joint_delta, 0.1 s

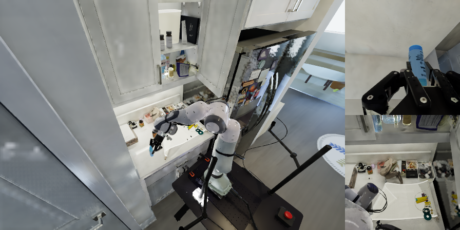R joints 36 4 -15 -139 66 135 -125, 440 294 110, -3 67 -74, -100 -5 0, 30. Camera -170 600 1099, 56 -49 -66, -66 -75 0

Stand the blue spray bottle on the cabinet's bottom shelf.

R501496498500498503506470
